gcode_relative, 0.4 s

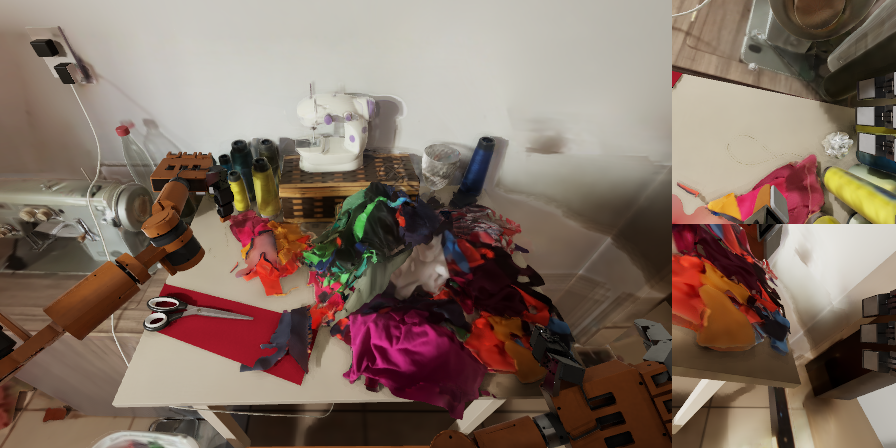R 349 -430 101, 77 1 -64, 31 87 38, 114, tips -129 -30 147, -227 -163 111, -203 -195 108, -175 -220 96. L 741 337 91, -29 -6 -95, 50 84 -21, 111, tips -130 43 141, -205 169 112, -180 199 111, -150 222 100. Base. Camera 83 0 679, 71 0 -70, 0 -100 -1

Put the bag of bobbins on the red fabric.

T2 G91 G1 X15.3 Y-1.5 Z-29.2 A-0.2 B0.4 C0.0 S110.9
